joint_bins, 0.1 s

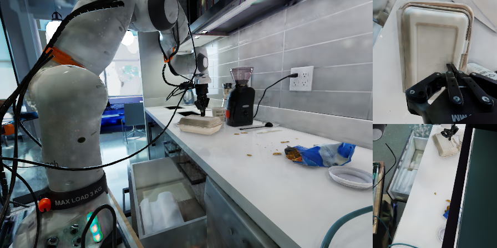R joints 12 33 16 -88 -11 123 102, 650 306 93, 6 2 -100, 94 33 6, 0. Camera -15 -466 269, 56 80 -22, 81 -58 -4

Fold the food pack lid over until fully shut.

128 127 128 127 128 128 127 0
